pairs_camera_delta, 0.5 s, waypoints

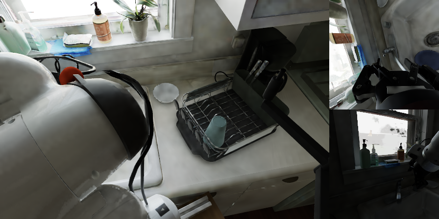R -401 -50 813, 11 -15 98, -11 98 16, 85. Camera 835, 0 -62 -78

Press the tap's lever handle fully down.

position x=+2 y=-11 z=-23 rotation rx=+0.2 ry=+0.2 rz=-0.7 grip=+2
